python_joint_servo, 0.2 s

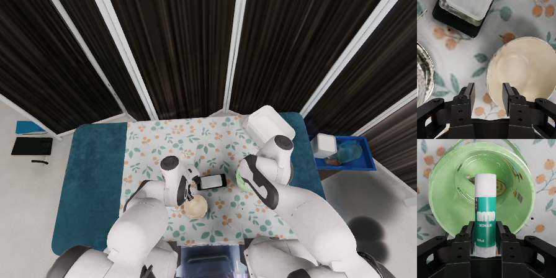R joints 1 -22 3 -161 17 134 15, 337 -197 168, -8 19 -98, -93 -36 1, 23. L joints -8 -16 -18 -167 -26 143 9, 268 107 101, -18 -12 -98, -82 -54 21, 32. Camera 70 15 1187, 41 -2 -91, -4 -100 0
right.servo_j([0.017, -0.386, 0.047, -2.812, 0.292, 2.332, 0.265])
right.gripper.move(0.023)
left.servo_j([-0.136, -0.271, -0.317, -2.915, -0.451, 2.492, 0.152])
left.gripper.move(0.032)

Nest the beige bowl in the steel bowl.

right.servo_j([0.033, -0.240, 0.043, -2.827, 0.356, 2.490, 0.195])
right.gripper.move(0.000)
left.servo_j([-0.147, -0.146, -0.327, -2.907, -0.479, 2.603, 0.171])
